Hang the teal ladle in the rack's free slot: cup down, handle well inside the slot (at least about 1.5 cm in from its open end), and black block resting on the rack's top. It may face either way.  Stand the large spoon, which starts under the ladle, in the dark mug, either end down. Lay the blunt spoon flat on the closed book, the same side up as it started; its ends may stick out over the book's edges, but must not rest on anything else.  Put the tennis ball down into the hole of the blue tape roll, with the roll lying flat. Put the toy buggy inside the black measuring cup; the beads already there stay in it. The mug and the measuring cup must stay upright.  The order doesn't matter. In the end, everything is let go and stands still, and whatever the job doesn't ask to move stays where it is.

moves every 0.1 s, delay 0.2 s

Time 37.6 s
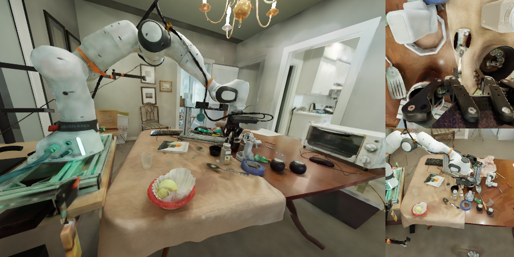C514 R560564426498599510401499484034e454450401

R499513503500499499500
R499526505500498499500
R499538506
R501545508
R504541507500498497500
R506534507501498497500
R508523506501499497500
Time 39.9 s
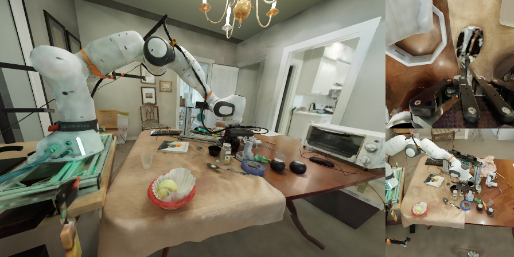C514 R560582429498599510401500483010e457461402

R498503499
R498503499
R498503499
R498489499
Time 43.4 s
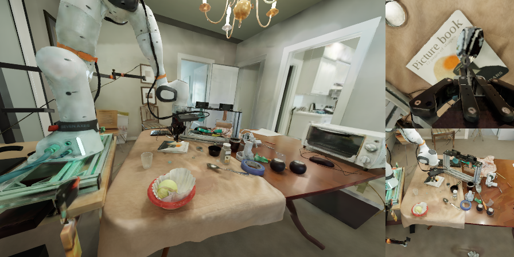C514 R477568436492599511424501435010e419413397

R498499499
R498499500
hold
hold
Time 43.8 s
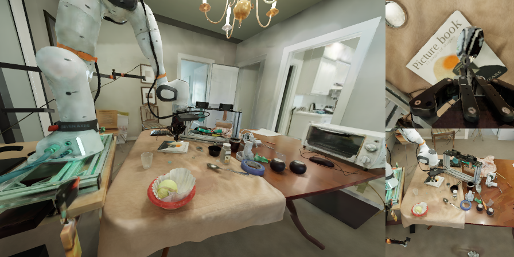C514 R477567436491599511424500435010e419412396

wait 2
R503509500
R507516500
R508523500
R509528500
R508529500
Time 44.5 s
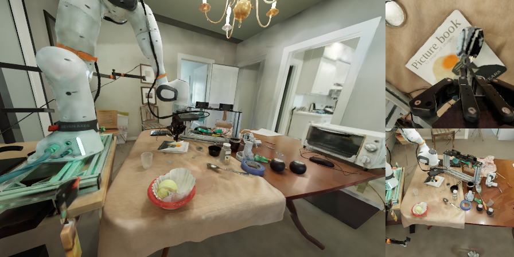C514 R477568436490599510424499435010e419413397

R509528500
R508524501
R508520501502499497490
R507515502502499497490
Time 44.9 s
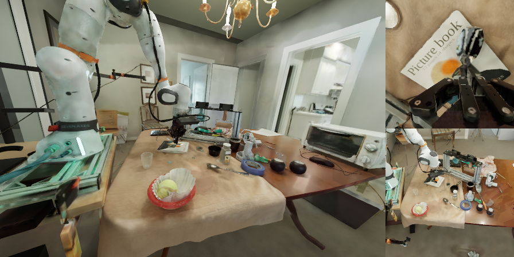C514 R477573435489599509424497436010e423415399

R507512502502499497490
R506509502
R506508503
R505508503502500498520
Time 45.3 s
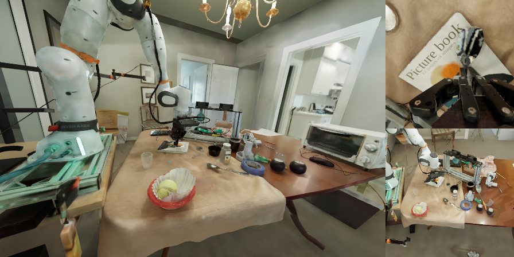C514 R478575435489599509424498435010e425417400

R505509503502500498520
R504496502501500498519
R503482500500500499510
R502464493
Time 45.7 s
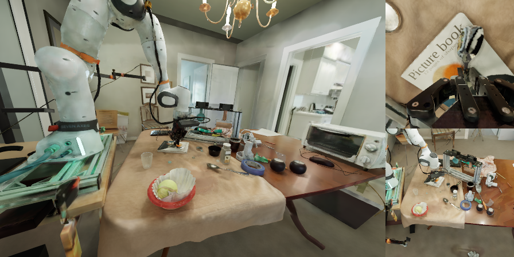C514 R478576435491599510424500435023e426417399

R501449484
R498445460498504502500
R496446438497508503500
R493455420494517505510
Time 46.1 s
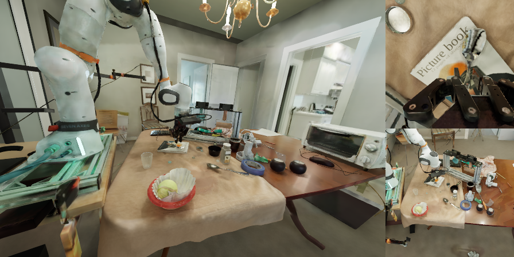C514 R482570435492599512424502435029e423415397

R491464411492525507510
R489473410491529508514
R489479412490531508507
R490485414490532508512
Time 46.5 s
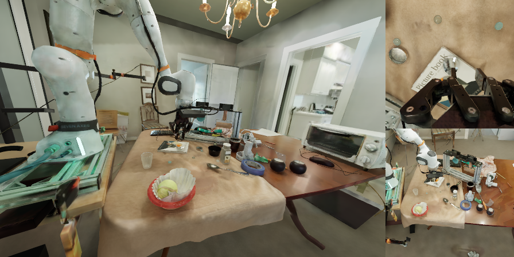C514 R485559414491599510414497449040e415408388

R492489415490533507507
R493493416489533507511
R494496416489533507507
R496499417489533507511
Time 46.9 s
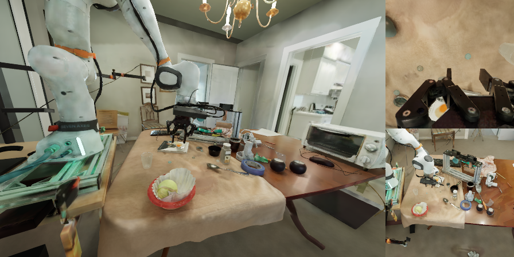C514 R486556388488599505403489479054e412407380

R499503416488533506507
R501508417488532506511
R502512419487531507506
R502514427489525507507
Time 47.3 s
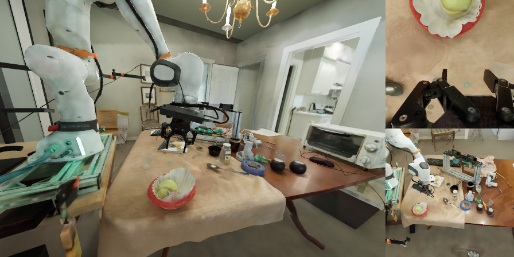C514 R486556363485599501402485512067e414407376

R502514435490519506500
R502512448493512505500
R501509459495508504500
R500504475496505504500
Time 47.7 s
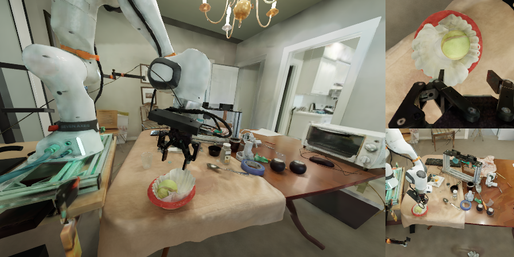C514 R487560342482598498408484536076e421411373

R499501486497503503500
R498498494498502503500
R497497497498502503500
R497496497498502502500
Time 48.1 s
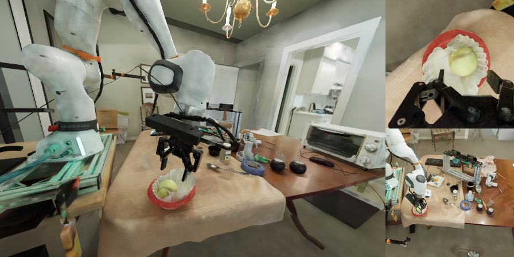C514 R488563335481598496410484541076e426413372

R496496498498502502500
R496496498498501502500
R497496498
R498497499
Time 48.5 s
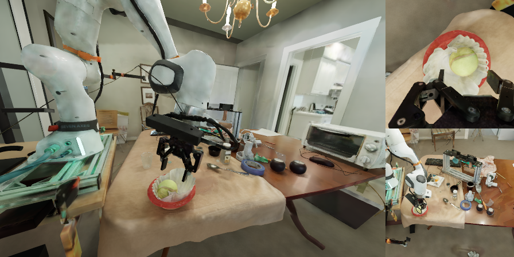C514 R488563334480598496410484542076e426414372

R499498500
hold
hold
hold
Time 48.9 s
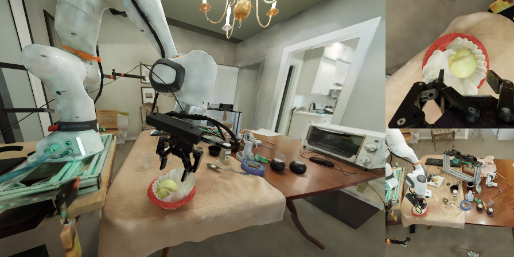C514 R487562334479598494411483542076e426414372

hold
R497509501501496500500
R494519501501493500500
R492529501501493500500
R492538500500494500500
R495539500500496499500
R497536499501497498500
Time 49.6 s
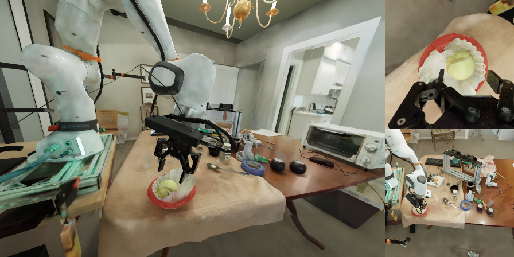C514 R485565334477597493410482539076e428415373

R499530499502498497500
R501524499502498497500
R502519499502499497500
R503516500502499496500
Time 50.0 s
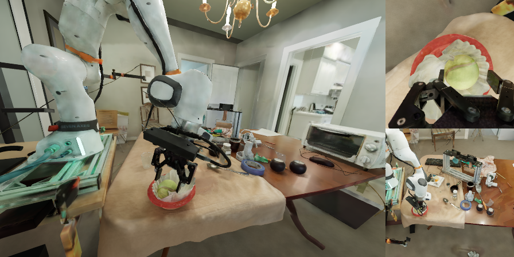C514 R483573334476597492409481537076e433418373

R504513501503499496500
R504511502503499496500
R503510502503499497500
R503510502502499497500
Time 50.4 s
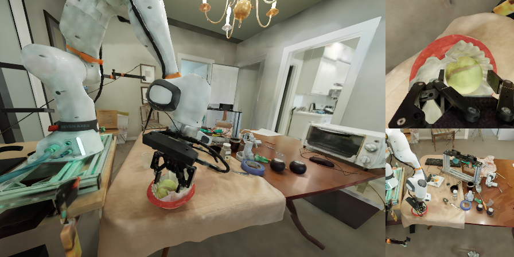C514 R483575333476597491409481537076e434419373

R503510502502499497460
R502509501502499498460
R500507500501500499460
R500504500501500499460
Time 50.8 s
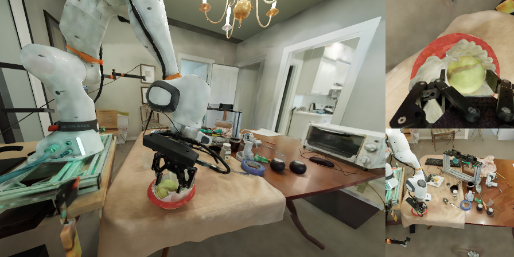C514 R484576334478597493409482536067e435420372

R500502500500500499460
R500500500500500500460
R500500500500500500460
hold
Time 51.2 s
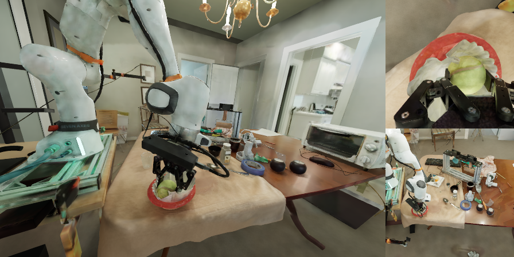C514 R484577334479597494408482536058e435420372

hold
R501487500
R502473501
R508451504
R512430506
R526424516499501500490
R539426525
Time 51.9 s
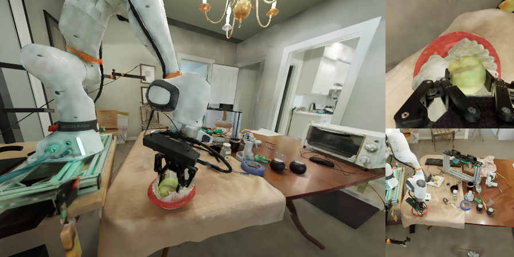C514 R486573334480598494408483536058e433418372

R555442536500506498490
R567459541500508496490
R575475545502511495490
R580486547503513495490
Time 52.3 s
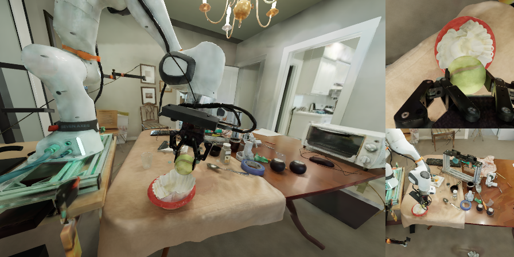C514 R499555341484599496408487537058e425413373

R583496547503514496490
R585502546503514496490
R586508546504513496490
R587511546504513496490
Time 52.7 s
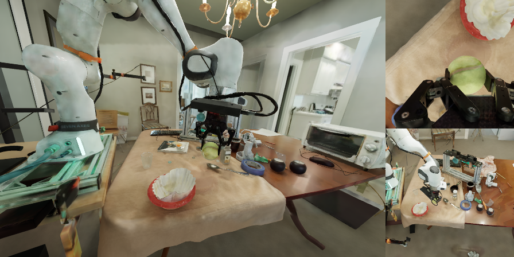C514 R522549355494600502411494546058e431417377

R588514546505513496490
R588516546505513496490
R587519546506513496490
R586522545506512496490
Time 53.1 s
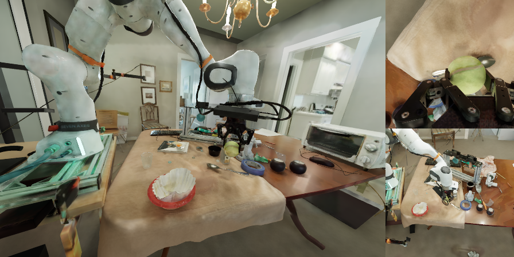C514 R547552369503600508417498555058e443428380

R576521539505510498490
R567520534503508499490
R552515526502505501490
R541511521501504502490
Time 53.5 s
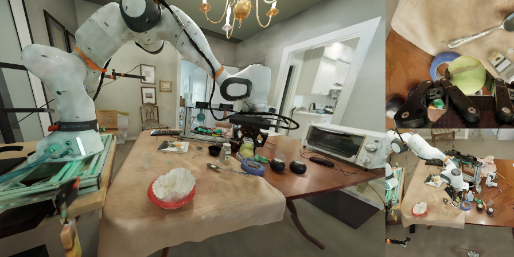C514 R569559382511599513423500563058e454444382

R526505514500502502490
R516500509
R508497507
R503495506500501503490
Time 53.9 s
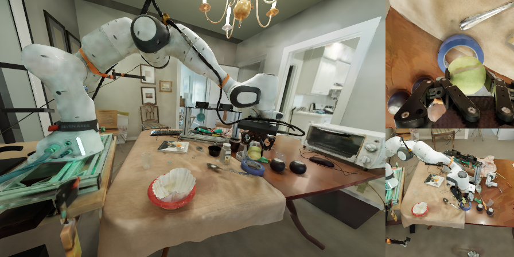C514 R580563387512598514424500565058e460457383

R500495506500501503490
R498495506500501504490
R498497506499501503490
R499499504
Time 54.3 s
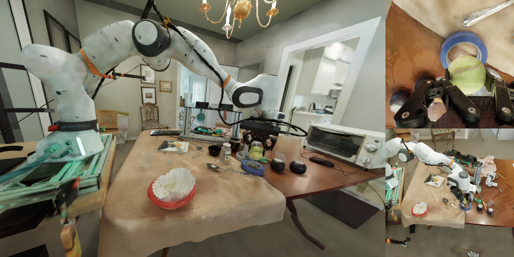C514 R582563387512598515425500566058e461459382

hold
R499502499
R499502498
R499500497
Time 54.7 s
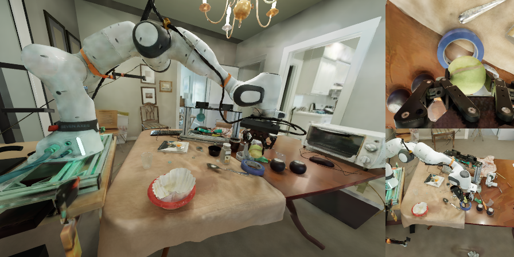C514 R582562389510598515425498566058e461460383

R499499498
R499499498
R499499498
R499499498
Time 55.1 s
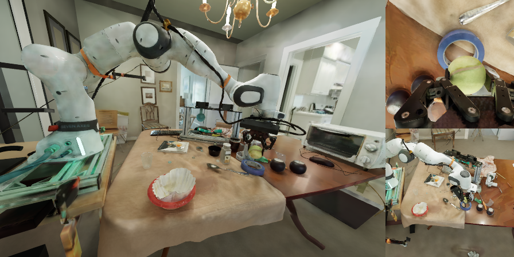C514 R582562389510598514425498566058e461461383

R499499499
hold
hold
hold
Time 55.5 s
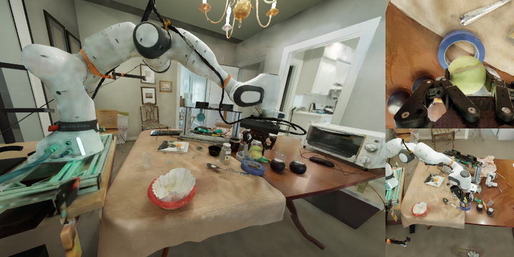C514 R582562388510599514425499566058e461461383

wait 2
R498510499
R498521499
R498529499
R500535499
R503533500
R506529500
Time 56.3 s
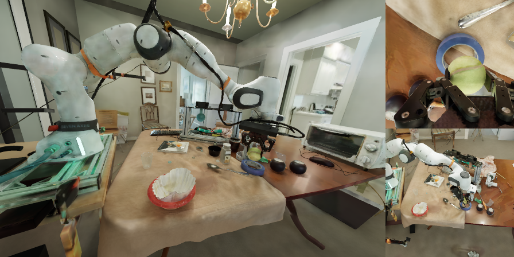C514 R580566388508599513425498566058e462462383

R508522501502500497490
R510516502502500497490
R511510503502500496490
R510507503502500496490
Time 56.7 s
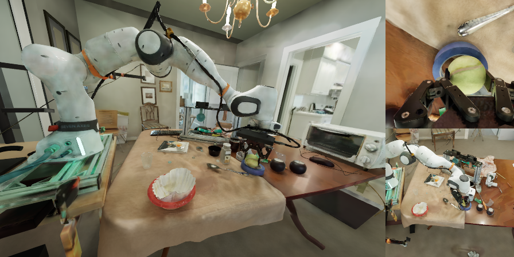C514 R579574387507599512425497566058e462466383

R509506503502500497490
R509506503502500497490
R508506503502500497517
R508506503502500497517
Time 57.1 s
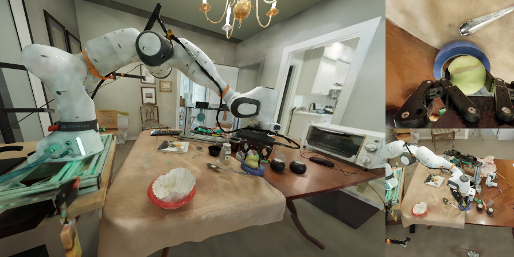C514 R579575387508599512425498566058e463467383

R508493503502500497517
R506478502502500498511
R503465497
R498457493
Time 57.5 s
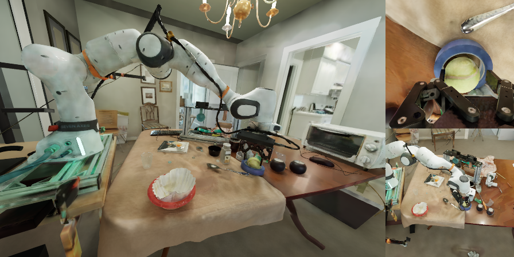C514 R581575388510599512425499566074e463467383

R489459483502503503500
R480465475502505506500
R473477469502513510492
R470486466501521514492
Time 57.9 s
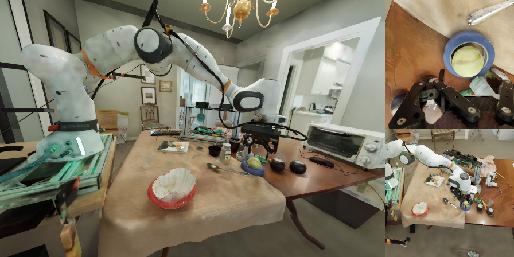C514 R584566386513598513426501568075e462464382

R470493470500523515490
R473496476500523514500
R476497483500521512493
R478496487500520511500
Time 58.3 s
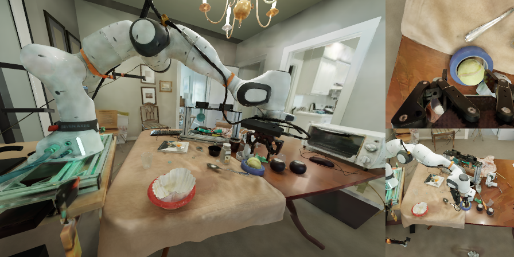C514 R579563376506599512440494580064e461461379

R477497490499519511494
R475497493499519511500
R473498497499520511492
R470499500498521511500
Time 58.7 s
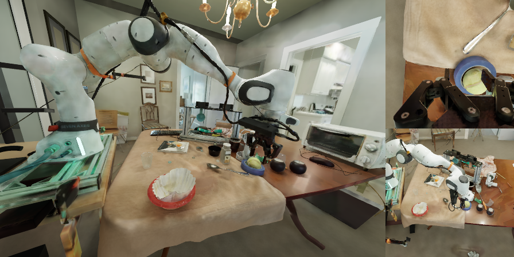C514 R575563371500599511458490590057e461461378

R466500504497523512491
R462500507497525513495
R458499511496528514490
R455497514495530515494
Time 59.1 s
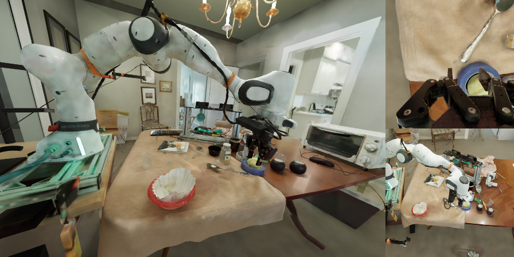C514 R570565370493599509478490597048e461460379

R455496515494530514489
R455495516494530514494
R458494516495523511494
R460493515497517509500
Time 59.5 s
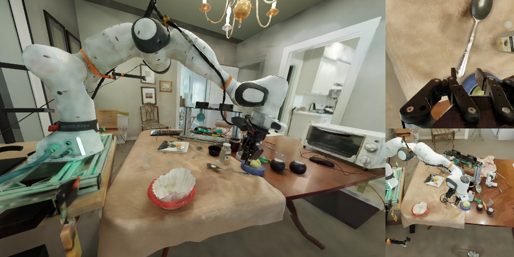C514 R562568374484599506507495600037e461459383

R467491510499511506500
R473490505501507505500
R479489501501505504500
R483489499501504503500
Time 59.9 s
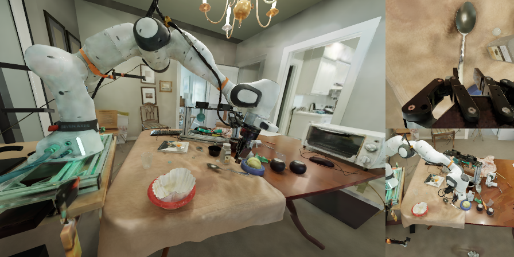C514 R555569378479598504521500598033e459457387

R485490500501503503500
R485490501502503502500
R486491502501502502500
R488494501
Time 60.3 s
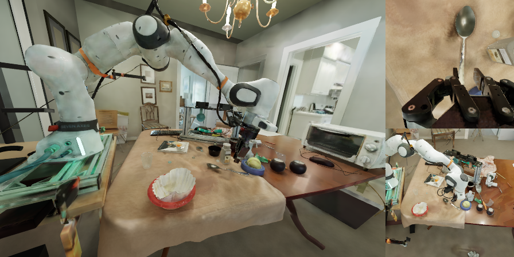C514 R554568378478597505524501597033e459455388

R491498501
R495501500
R499503500
R501503499
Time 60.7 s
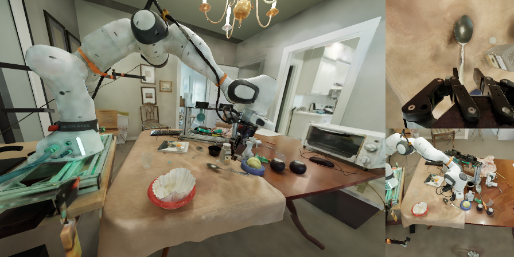C514 R551566379477597506525500597033e457451388

R503502499
R504501499
R504501499
R504501499
R504501499
R504501500
R504501500
R504501500
R504501499
R503502499
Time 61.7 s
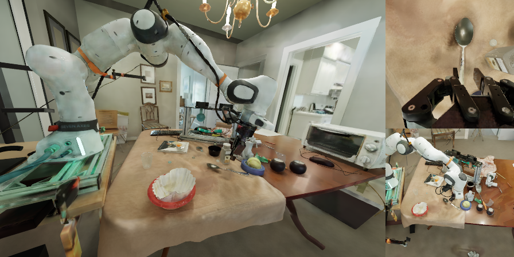C514 R550566379476597506525500597033e457451389

R502503499
R502503499
R501503499
R501502499
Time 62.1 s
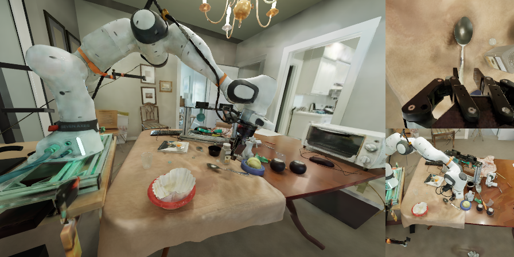C514 R550566379477597506525500597033e457451389

hold
hold
hold
hold
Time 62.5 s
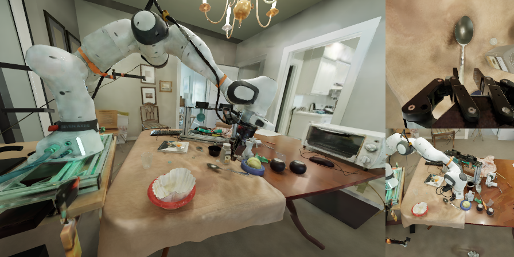C514 R551567379476597506525500597033e457452389

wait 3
R496504501504502499500
R493509502508504498500
R488519503509505498500
R484527505508504499500
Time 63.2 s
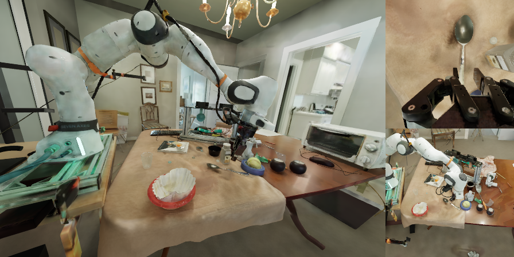C514 R551567378477597507526499597033e458452388

R483531507506502499500
R485531510504500499500
R488527510
R490522509
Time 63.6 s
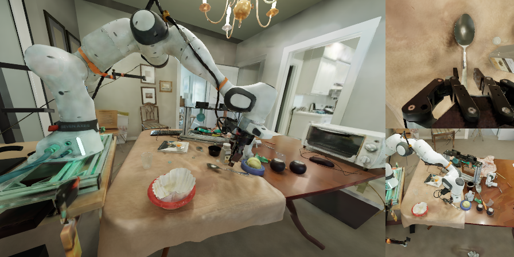C514 R548574378479597514531494595033e458453387

R492516507
R493512506
R494508505
R494507505
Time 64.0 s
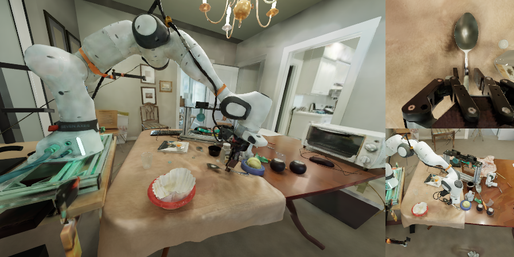C514 R547581380479597514531493595033e459455387

R495504505
R495503504
R495503504
R495503504
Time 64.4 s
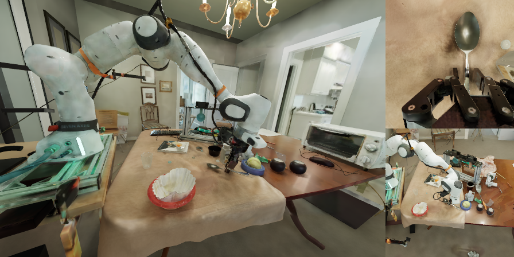C514 R546582380479597514531493595033e459455387

R495503504502499500466
R495503504502499500466
R495503505502499500469
R494504507502499500479
R494504510502499500489
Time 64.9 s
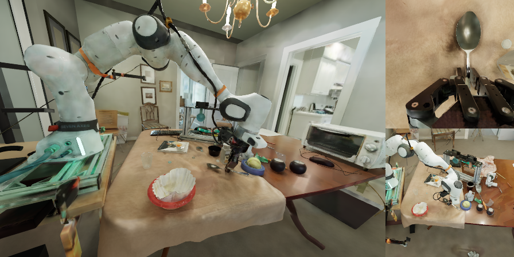C514 R546582379479597514531493595016e459455387

R494504510502499500491
R494504509502499500491
R494504509502499500491
R494504509
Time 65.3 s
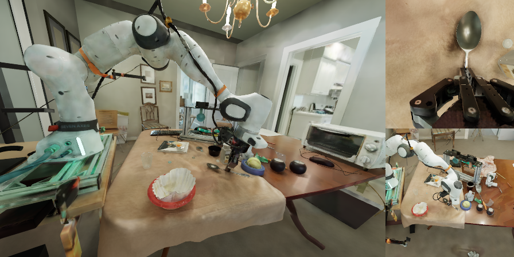C514 R546582379479597514531493595008e459455387

R494504509
R494504509
R494504509
R494492509
R494479509
R495455509
R495432507
R496416509
